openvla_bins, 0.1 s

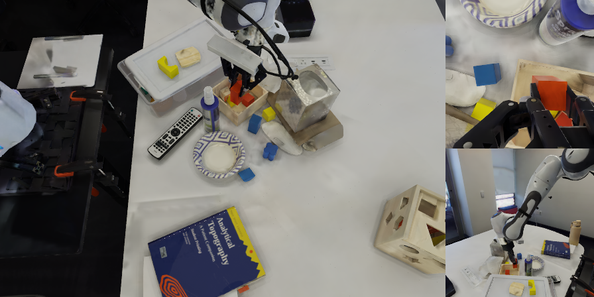R 43 -169 823, -15 61 78, -80 -54 27, 29. Camera 783, -1 -44 -90

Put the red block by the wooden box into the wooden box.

131 129 133 128 128 128 1
